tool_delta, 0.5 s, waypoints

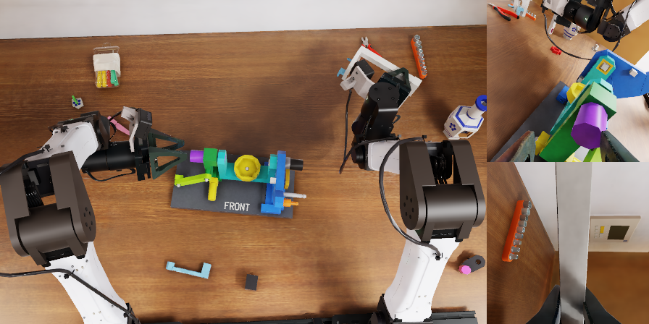R 363 780 518, 57 14 81, 11 -99 9, 12. L -126 779 331, 98 14 16, 21 -49 -84, 45. Camera 906, 1 93 36, 100 -1 0

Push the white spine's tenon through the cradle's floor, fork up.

R588543490500547532488 L500500500500500500500
